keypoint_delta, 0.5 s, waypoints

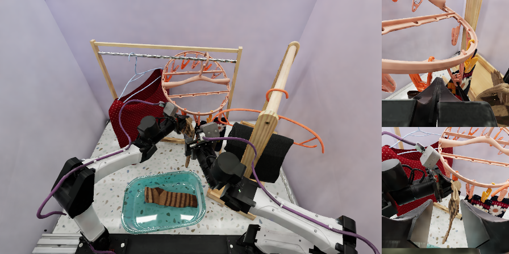R 2 432 384, -37 -19 91, 93 -2 37, 45. L -23 519 561, 72 -15 67, 68 0 -73, 0. Camera 851, -1 72 69, 100 1 0

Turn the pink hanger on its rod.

R500500500504500502496500498 L475492556502499497502499497
